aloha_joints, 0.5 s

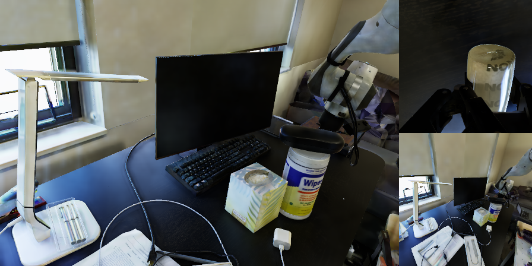R joints -32 32 -17 -117 40 148 -64, 409 -442 76, 19 6 -98, 25 96 11, 44. Camera 241 536 572, 51 -73 -46, -79 -61 8
[-0.562, 0.564, -0.293, -2.047, 0.694, 2.582, -1.115, 0.49]

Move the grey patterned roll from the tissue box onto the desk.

[-0.589, 0.636, -0.253, -2.025, 0.746, 2.629, -1.160, 0.04]
